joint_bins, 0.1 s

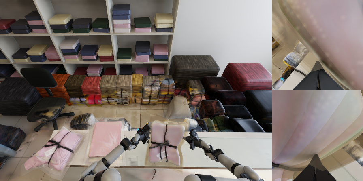R joints -45 77 -73 -90 58 -23 -34, 445 -281 205, 55 69 -47, 78 -62 0, 0. L joints -15 40 -38 -122 25 32 -13, 477 -26 215, 51 -73 -46, -83 -55 -6, 0. Camera -52 53 1212, 71 3 -71, 3 -100 -2

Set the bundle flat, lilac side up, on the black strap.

126 139 121 117 128 122 130 0 132 137 128 113 132 129 134 0
